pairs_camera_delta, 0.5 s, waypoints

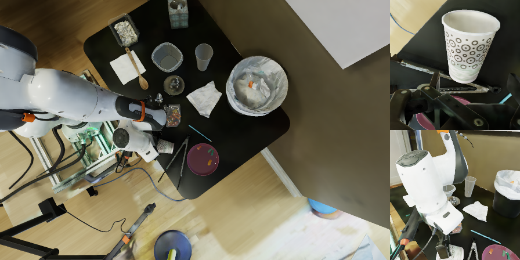R -181 83 981, 23 16 96, 17 -98 12, 88. Camera 1104, 2 -12 -99

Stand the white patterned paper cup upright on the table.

position x=+1 y=+12 z=+84 rotation rx=+0.1 ry=+0.1 rz=+0.5 grip=-1
